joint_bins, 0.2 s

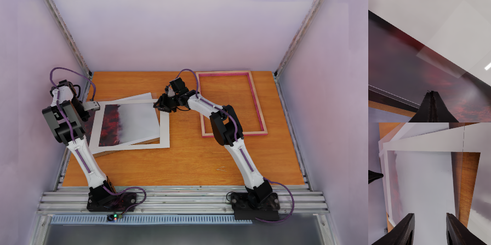R joints 35 148 122 -21 -36 48, 464 136 57, 11 79 -60, 7 -61 -79, 29. L joints 27 136 110 -63 0 81, 410 516 21, 1 0 -100, -81 -59 -1, 0. Camera -163 4 967, 51 -1 -86, 0 -100 1

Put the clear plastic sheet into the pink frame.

128 128 128 128 129 128 82 128 128 128 128 128 128 0
